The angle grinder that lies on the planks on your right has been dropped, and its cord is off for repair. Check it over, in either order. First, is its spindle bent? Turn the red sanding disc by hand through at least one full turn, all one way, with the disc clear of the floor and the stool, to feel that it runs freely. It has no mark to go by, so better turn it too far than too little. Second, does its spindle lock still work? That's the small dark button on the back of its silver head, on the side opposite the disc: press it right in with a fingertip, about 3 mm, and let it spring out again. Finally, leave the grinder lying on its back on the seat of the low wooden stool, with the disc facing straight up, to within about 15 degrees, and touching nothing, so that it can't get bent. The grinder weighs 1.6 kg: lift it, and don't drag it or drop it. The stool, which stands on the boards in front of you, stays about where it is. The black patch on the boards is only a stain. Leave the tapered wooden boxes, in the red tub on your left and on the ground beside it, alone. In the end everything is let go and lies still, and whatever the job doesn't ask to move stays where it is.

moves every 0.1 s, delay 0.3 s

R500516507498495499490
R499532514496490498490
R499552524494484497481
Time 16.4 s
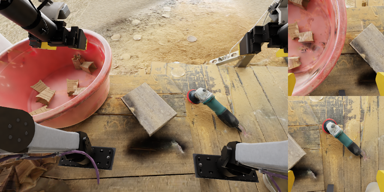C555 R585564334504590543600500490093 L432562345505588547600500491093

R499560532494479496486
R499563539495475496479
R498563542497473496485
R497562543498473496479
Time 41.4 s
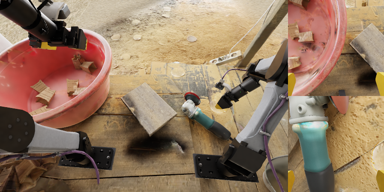C555 R595656344445583488561549562093 L432562345505588547600500491093

R486485485491502510500
R490488487492501507500
R492491489493501505500
R494494490494500503500
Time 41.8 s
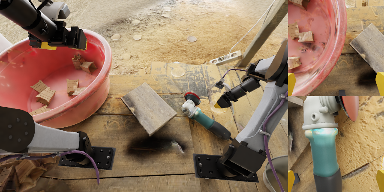C555 R591653343437577488557556560093 L432562345505588547600500491093

R496496493496500502500
R498498495
R499500497
hold
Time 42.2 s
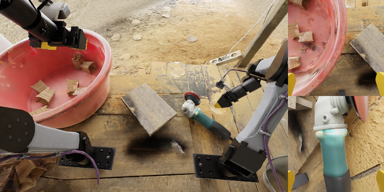C555 R589651340434573484555561557093 L432562345505588547600500491093

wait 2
R498509492501498499500
R496516486503497499500
R491527479505495498500
R492535481509494496500
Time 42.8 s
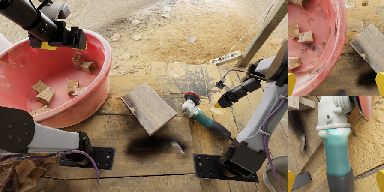C555 R589651340433573484554562556093 L432562345505588547600500491093

R489539489511495494500
R487541497512496493500
R487538504511497493500
R486535508509497494500
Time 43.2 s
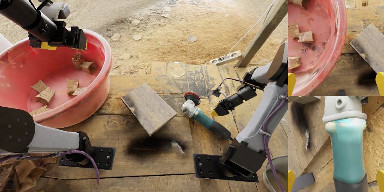C555 R582659329431570480550566556093 L432562345505588547600500491093

R487530509507498495494
R488526508506500496494
R491521508505501497494
R493517508505502498500
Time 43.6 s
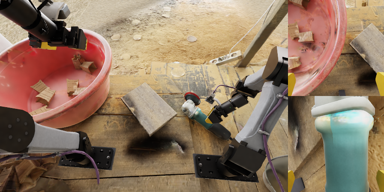C555 R578668328434573481550561561091 L432562345505588547600500491093

R495512507504502498500
R497508506503501498500
R498506506503501498500
R498506506503500499500
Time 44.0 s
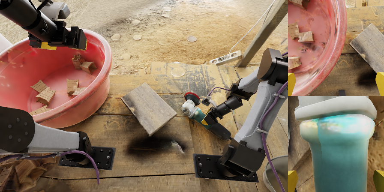C555 R576672328435574483551559562085 L432562345505588547600500491093

R498506506503500499500
R498505506503500499500
R498504505503500499500
R499503504
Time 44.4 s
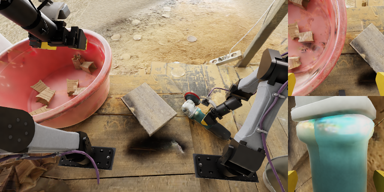C555 R576672328435574483551559562085 L432562345505588547600500491093

R499502501
hold
hold
hold
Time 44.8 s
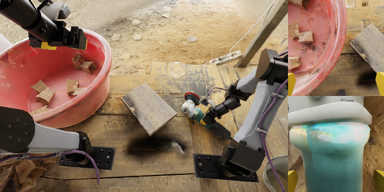C555 R575674330436575485552557564085 L432562345505588547600500491093

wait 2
R500498499499500500493
R500498499499500500493
R500498499499500500460
R500498499500500500460
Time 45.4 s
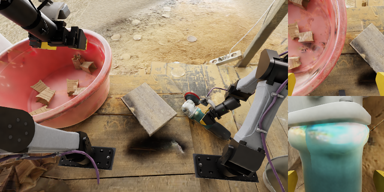C555 R575674330436575485552557564082 L432562345505588547600500491093

R501498500500500500460
R501498499500500500460
R500498499500500500460
R499499498504500494490
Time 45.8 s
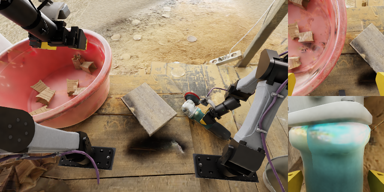C555 R575674329436575485552557563072 L432562345505588547600500491093

R498499497509500489490
R498500498513500484490
R498501498514499482490
R498501499513498481490
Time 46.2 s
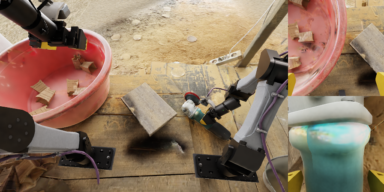C555 R575673329438577489554553565072 L432562345505588547600500491093

R498502499513498480490
R499502501509498485490
R500502502505498490490
R500502503502498495516
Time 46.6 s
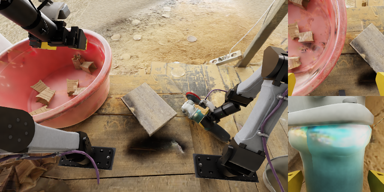C555 R574673327451587502562534571072 L432562345505588547600500491093

R500502501501498496516
R500502502501498496515
R503501503501500497500
R503500501
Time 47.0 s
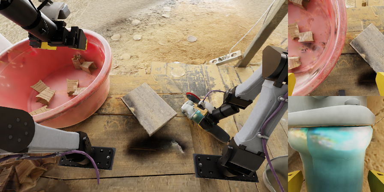C555 R573673327456590504563528573087 L432562345505588547600500491093

R503500501
R502500500494500504500
R502500500487500510500
R501500499480501516500
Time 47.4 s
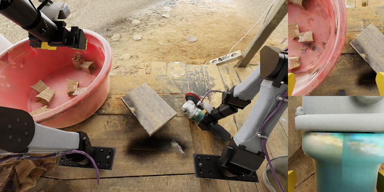C555 R573674327457590504563527573087 L432562345505588547600500491093

R498499495477501521500
R494496487478501521500
R491492484481501520500
R491490487487500515500
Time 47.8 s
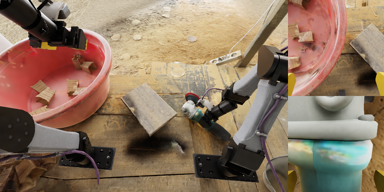C555 R575675330451587493561540568087 L432562345505588547600500491093

R492490490492500512500
R493492492495501509500
R495495495497501508500
R497496497498501507500
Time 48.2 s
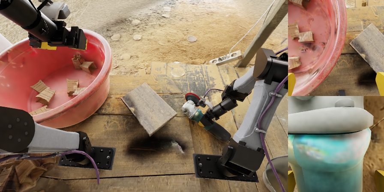C555 R574675328442580482556555562087 L432562345505588547600500491093

R497497498498501506500
R498497498499501505500
R498497499499501503500
R499498500
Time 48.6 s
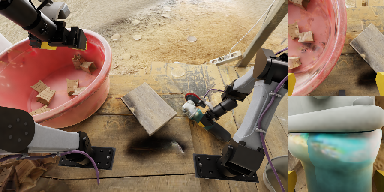C555 R573674326439576480554559560087 L432562345505588547600500491093

hold
hold
hold
hold
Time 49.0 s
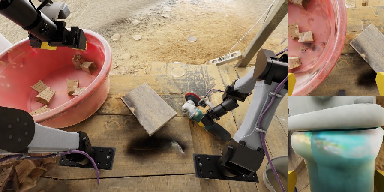C555 R573674326437575480553561559087 L432562345505588547600500491093

R502497500497501506500
R504495501495502512500
R506493501493503517500
R506491499492503519500
R501491496494501514500
